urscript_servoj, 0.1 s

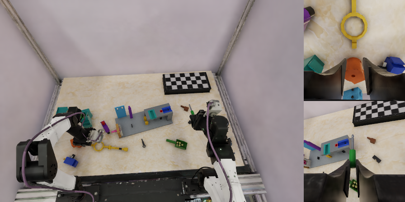R joints -3 37 32 -12 -13 14, 281 -271 227, 94 18 -30, 9 -95 -31, 13. L joints 1 90 56 -58 16 102, 252 294 60, -6 -28 -96, -98 20 0, 39. Camera -131 -43 983, 56 -3 -83, -6 -100 0
servoj([-0.0438, 0.6429, 0.5548, -0.2061, -0.2225, 0.2481]) # right
rq_move(218) # right
servoj([0.0088, 1.5648, 0.9692, -1.0190, 0.2865, 1.7786]) # left
rq_move(143) # left

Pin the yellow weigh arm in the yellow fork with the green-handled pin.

rq_move(255) # right
servoj([0.0011, 1.5811, 0.9553, -0.9834, 0.2905, 1.7669]) # left
